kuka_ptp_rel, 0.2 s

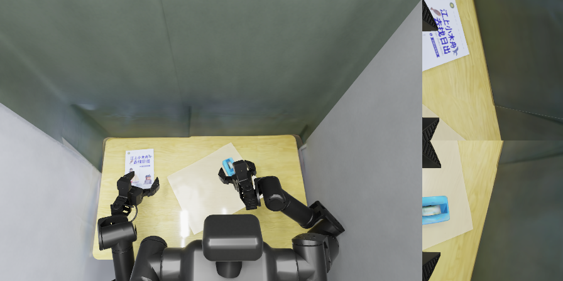R joints -17 -35 37 -138 -86 50 -73, 410 -50 123, 71 22 -67, 29 -96 0, 108. L joints 30 17 38 -149 14 63 -37, 373 347 119, 78 -21 -59, -27 -96 -1, 108. Camera 44 33 1278, 39 1 -92, -2 -100 -2

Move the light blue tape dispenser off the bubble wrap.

R: PTP_REL {A1 0.39, A2 -1.26, A3 0.46, A4 1.18, A5 3.15, A6 -0.22, A7 5.38}
R: GRIP(88.5)
